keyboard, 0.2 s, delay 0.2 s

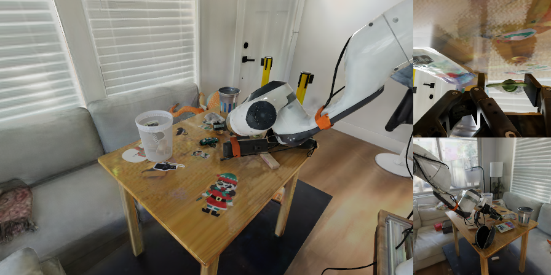R 81 407 741, -14 54 83, -98 3 -18, 51. Camera 444, 0 53 85, 100 0 0

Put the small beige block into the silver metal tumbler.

> r1 z16
